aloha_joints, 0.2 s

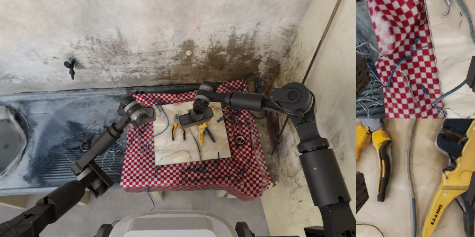R joints 7 98 -34 -62 104 56 50, 549 -80 174, 19 6 -98, 29 -96 0, 79. L joints -125 -100 138 -97 -11 115 -45, 565 152 220, 26 -4 -97, -14 -99 0, 80. Camera 28 -23 1285, 45 1 -89, -2 -100 -2
[-2.179, -1.742, 2.409, -1.694, -0.188, 2.015, -0.793, 1.00, 0.118, 1.705, -0.586, -1.080, 1.820, 0.978, 0.872, 0.99]

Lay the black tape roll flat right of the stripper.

[-2.179, -1.742, 2.409, -1.694, -0.188, 2.015, -0.793, 1.00, 0.150, 1.667, -0.662, -1.142, 1.888, 0.912, 0.754, 1.00]
